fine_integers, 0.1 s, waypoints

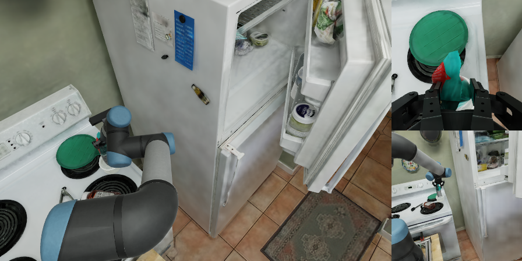R 428 574 169, 4 50 -86, 94 -31 -14, 36. Camera -2 -49 1065, 57 27 -78, 44 -90 1
42796,57357,16906,-22099,-15377,-4615,3562

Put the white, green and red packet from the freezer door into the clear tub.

42786,57342,16847,-22133,-15341,-4488,7557
